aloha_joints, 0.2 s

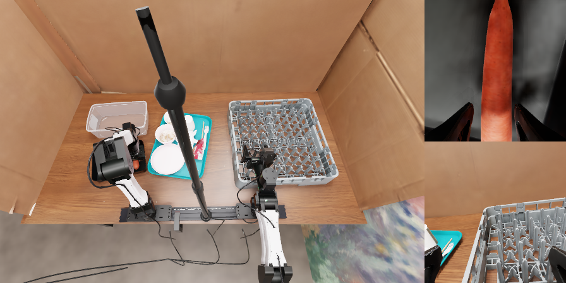R joints 0 2 1 -3 -5 9, 248 -241 208, 100 7 -3, 7 -99 -15, 92. L joints 17 104 57 -41 -12 3, 278 364 28, -4 20 -98, 22 -95 -20, 39. Camera -158 -20 1018, 48 -3 -88, -3 -100 1
[0.295, 1.821, 0.988, -0.723, -0.206, 0.050, 0.42, -0.007, 0.034, 0.014, -0.045, -0.095, 0.158, 0.99]

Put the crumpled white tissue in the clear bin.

[0.294, 1.783, 1.018, -0.767, -0.206, 0.049, 0.42, -0.007, 0.034, 0.014, -0.045, -0.095, 0.158, 0.99]
